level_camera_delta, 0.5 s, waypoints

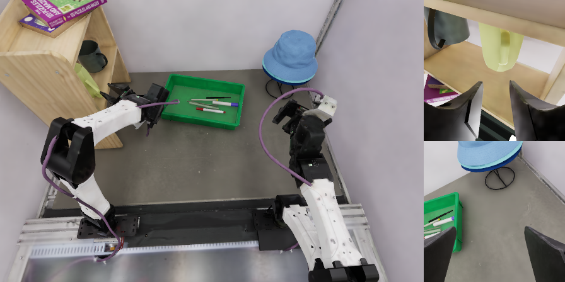R 280 599 459, 26 17 95, 91 29 -30, 86. L -351 586 546, -88 10 47, -47 5 -88, 33. Camera 861, 1 86 51, 100 -1 0

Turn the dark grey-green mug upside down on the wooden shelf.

L514499539580496454501
